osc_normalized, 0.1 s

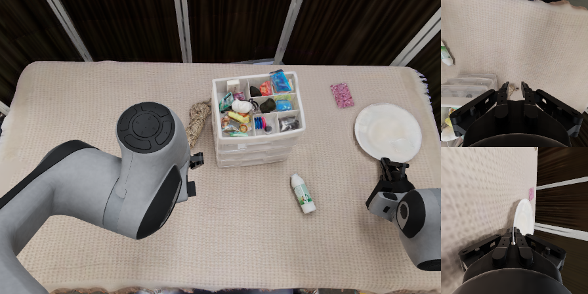R 531 -470 27, 86 -7 -51, 51 -5 86, 4. L 427 125 209, 13 3 -99, -19 98 0, 30. Camera 239 24 860, 35 0 -94, 6 -100 2

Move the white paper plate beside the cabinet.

[-0.010, -0.002, 0.040, -0.009, -0.019, -0.003, 1.00, -0.013, 0.062, 0.015, -0.009, 0.029, 0.001, 0.30]
